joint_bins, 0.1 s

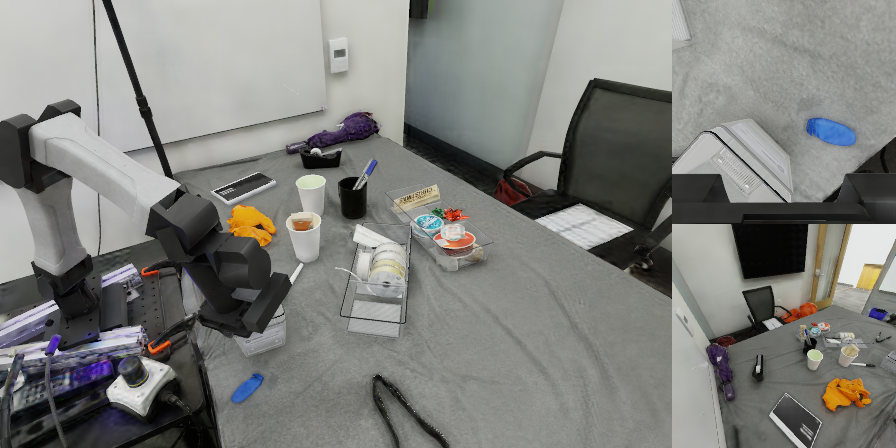R joints -46 112 80 -50 -8 6, 266 -231 100, 21 -1 -98, -76 -63 -16, 29. Camera 260 -734 623, 34 75 -56, 90 -44 -6

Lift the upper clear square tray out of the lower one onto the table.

128 128 128 128 128 128 103
